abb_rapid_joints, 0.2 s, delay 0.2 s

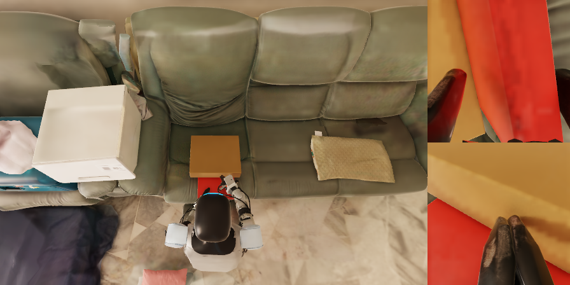R joints -27 -4 8 42 0 -12 23, 283 -44 560, 70 54 -47, 56 -82 -10, 0. L joints -12 9 -29 40 82 6 20, 193 41 504, 77 -35 -54, -50 19 -84, 75. Camera 69 10 1797, 33 0 -95, 3 -100 1
T_ROB_R: MoveAbsJ [-27.3,-4.0,7.7,42.2,0.4,-11.8,22.7], vmax, fine, tool0;
T_ROB_R: g_MoveTo 0.0;
T_ROB_L: MoveAbsJ [-12.5,8.6,-29.1,40.3,82.4,5.5,20.4], vmax, fine, tool0;
T_ROB_L: g_MoveTo 74.9;

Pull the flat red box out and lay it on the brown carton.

T_ROB_R: MoveAbsJ [-27.4,-3.9,7.2,42.7,0.8,-12.2,23.1], vmax, fine, tool0;
T_ROB_L: MoveAbsJ [-13.7,8.0,-28.7,42.2,81.7,5.2,21.3], vmax, fine, tool0;
T_ROB_L: g_MoveTo 33.0;
